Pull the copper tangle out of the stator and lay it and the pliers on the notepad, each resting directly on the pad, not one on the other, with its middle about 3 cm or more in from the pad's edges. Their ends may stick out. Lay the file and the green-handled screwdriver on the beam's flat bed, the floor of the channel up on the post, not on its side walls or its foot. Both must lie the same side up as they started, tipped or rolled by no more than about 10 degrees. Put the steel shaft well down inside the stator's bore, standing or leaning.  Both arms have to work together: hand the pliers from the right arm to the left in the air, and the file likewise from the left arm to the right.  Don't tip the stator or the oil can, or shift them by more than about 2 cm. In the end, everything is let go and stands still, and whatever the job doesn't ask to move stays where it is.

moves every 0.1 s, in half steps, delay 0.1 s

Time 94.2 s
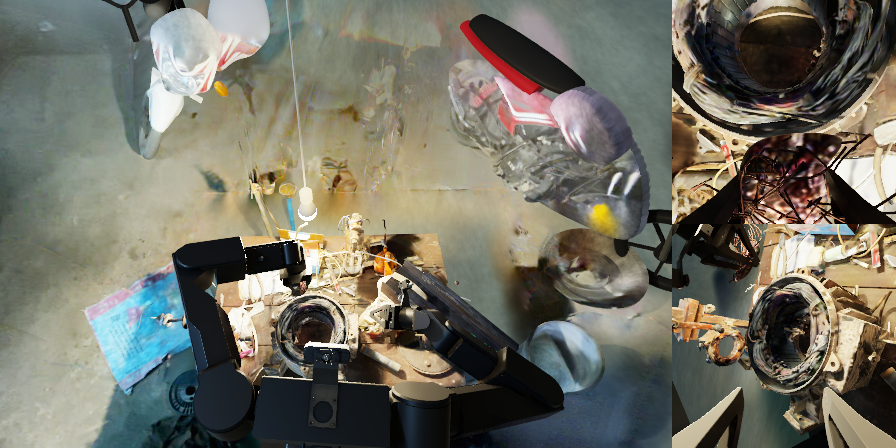C557 R525783347427558536568567530049e623755289 L464803382509598481401506485046e403723364

R513550449516496495500 L501500508510488501500
R509548451530494498500 L497510508510484505500e496518498
R510552445512496497500 L502516500504490502500e498516500
R517556451512496495500 L492522507506492504500
R516550463530496496500 L485528517511490507500
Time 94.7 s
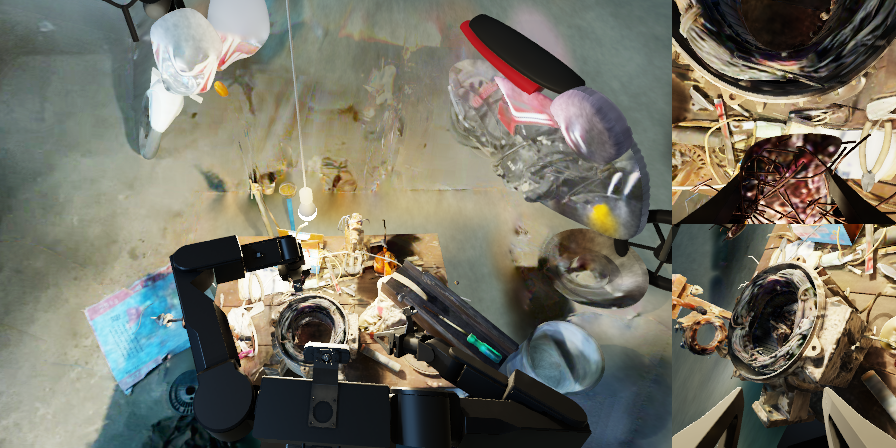C557 R527791339426548547567557547049e626748277 L462802388506600495403505475046e401724363

R519562455510498493500 L488530507504492504500
R524564464510496493500 L480542507503498508500e508500503
R524558476524494494500 L471550514505502512500e515490507
R532572472511496491500 L463542513501502514500
R533570480511494489500 L470532526505506512500
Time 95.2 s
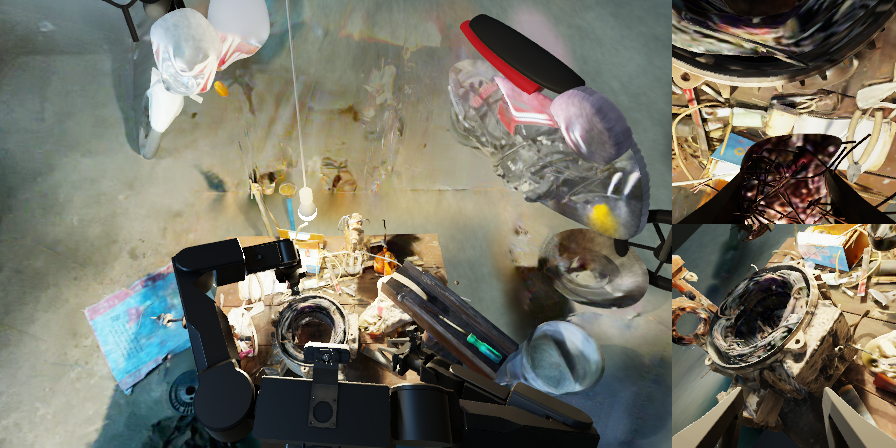C557 R532805331426543552567545559049e627746274 L455812391498600499404498473046e402727363

R535568488519492489500 L468536530505510514500
R537576487515492489500 L462540529505510516500
R539580487515492487500 L468534532507512516500
R536576492519492489500 L470536534505512516500
R535578488515492489500 L468540530503512516500
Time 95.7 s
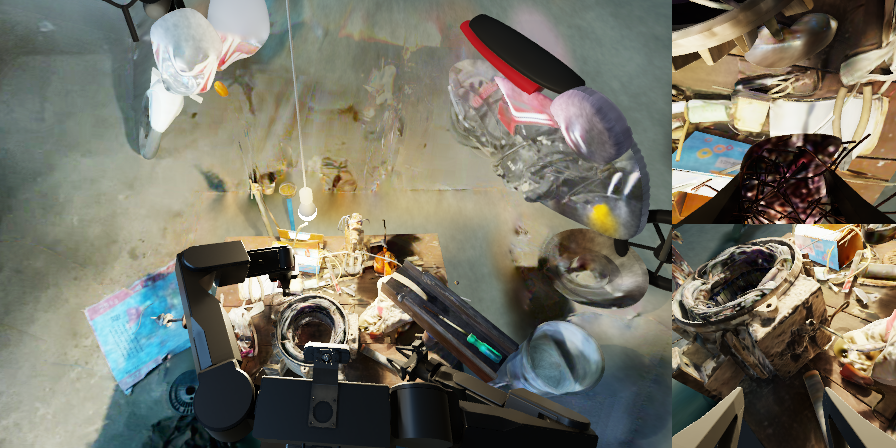C557 R540819329425539554565525572049e626749273 L446823397488599504402489482045e406728365

R535580488515492489500 L466540530505510516500
R535578488517492489500 L464546526503510516500
R533578488515492489500 L468550524503510514500
R519552489506496494500 L485536509501506508500e506536500
R517542491506496494500 L488540495497504508500e498544496
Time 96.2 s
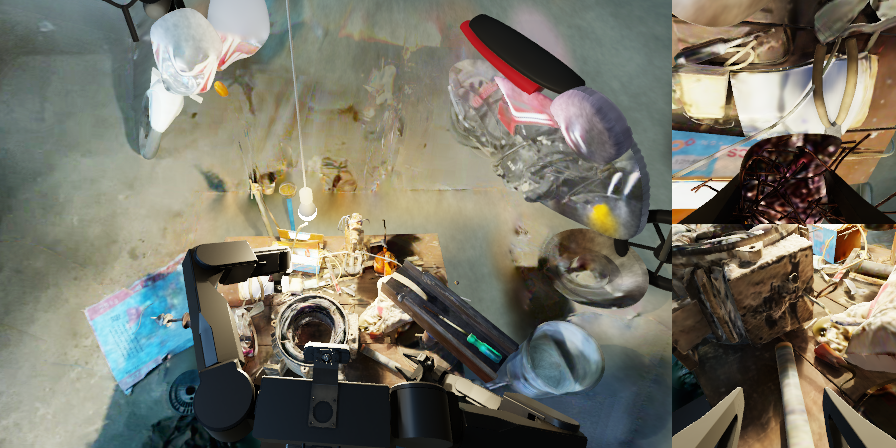C557 R549835328425538554561508579049e624756273 L437829407476596513403477490045e411730367

R515536491512494495500 L495552484494504502500
R515544491510494493500 L485548493496504506500
R512540493506496494500 L486538495496504506500
R510530495506496496500 L488536495496504506500e500536496
R504520496506496498500 L499534486496504504500e498538494
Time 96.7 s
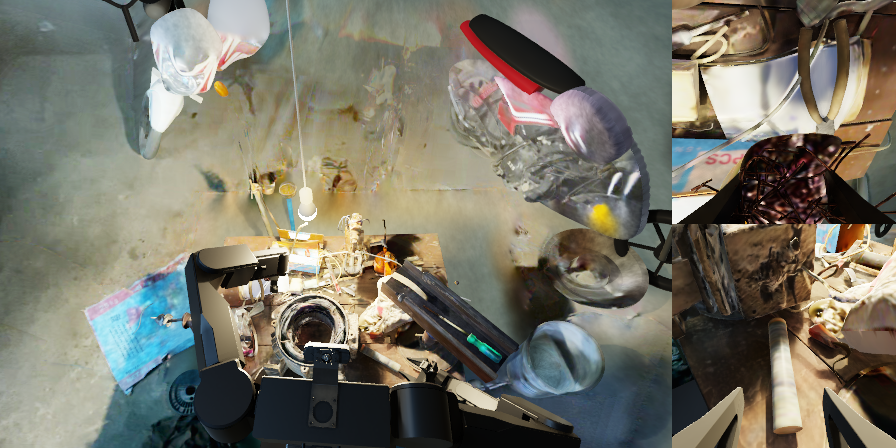C557 R552842326423536553557499582049e623760272 L432834410471594515404472493045e411734366

R502516498 L507538478494500498500
R502514500504498498500 L503530484494502500500
R502516498506496498500 L499528488
R502516500506496500500 L497530486496502502500e498532494
R502518500506496498500 L497532486496502502500e498536494
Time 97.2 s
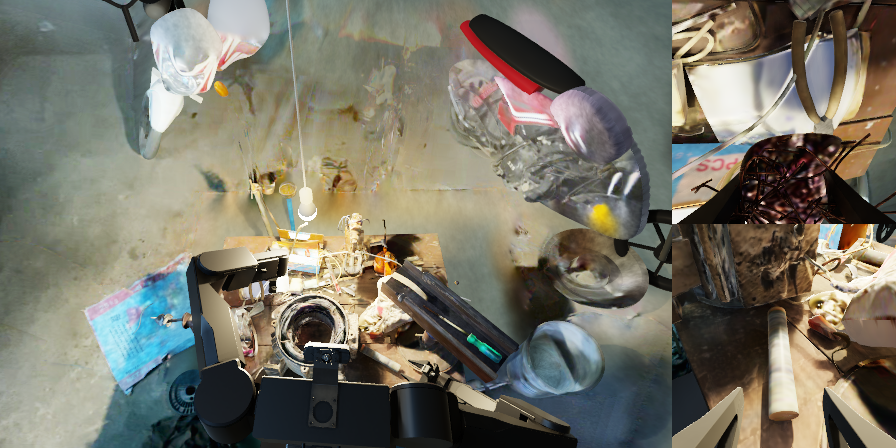C557 R554846325423535553555495583049e622762272 L432837410470594516405470495045e410738366

R500512504 L505536478492500499500
R498504504 L501526482
R494498506 L503518486
R494498504 L507518485
R494498504 L507518485
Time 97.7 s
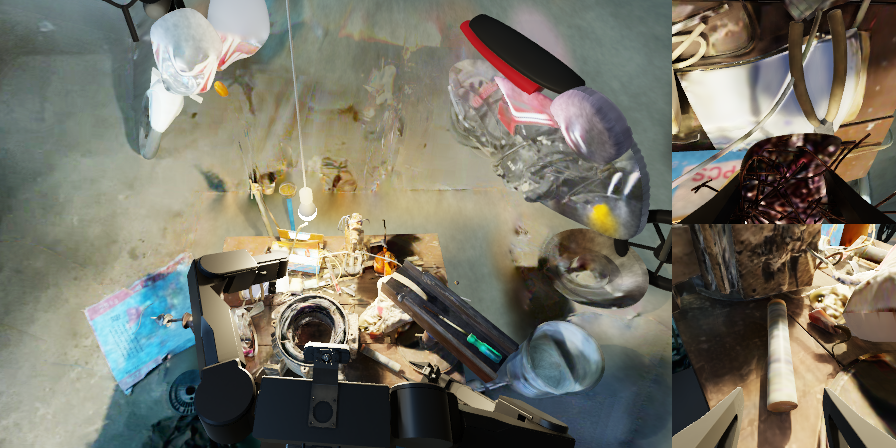C557 R554847325423536553555494583049e621763272 L431838410470594514405470495045e410740365

R494498504 L505518484
R494500504 L503516486
R496500502 L503512490
L502506496
hold
hold
